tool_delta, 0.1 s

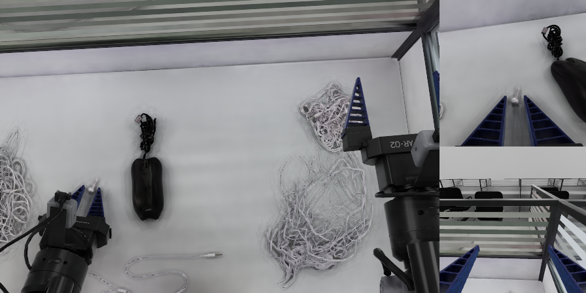R 239 708 224, -9 4 99, 100 0 9, 103. L -239 1010 108, 13 53 84, 99 0 -15, 28. Camera 1023, 0 98 19, 100 0 0

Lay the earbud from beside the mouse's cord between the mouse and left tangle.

R500500500 L525501474500500500502
